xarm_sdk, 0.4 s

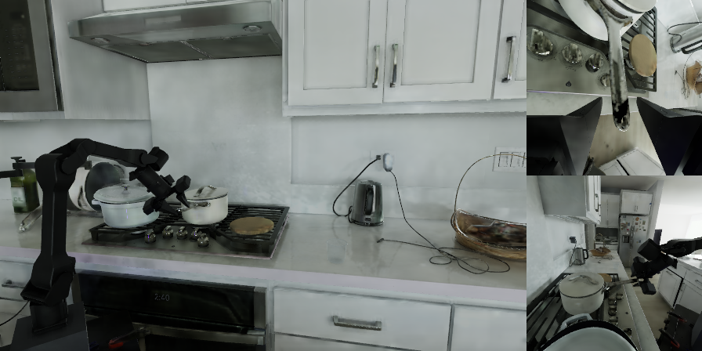R 392 208 161, 64 -1 -77, 65 -54 54, 50. Camera 78 -829 456, 53 83 -17, 84 -54 -1
arm.set_servo_cartesian([391.8, 208.5, 160.8, 145.0, -19.5, 63.3])
arm.set_gripper_position(494)

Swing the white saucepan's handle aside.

arm.set_servo_cartesian([394.4, 207.4, 157.3, 144.9, -19.5, 64.2])
arm.set_gripper_position(0)
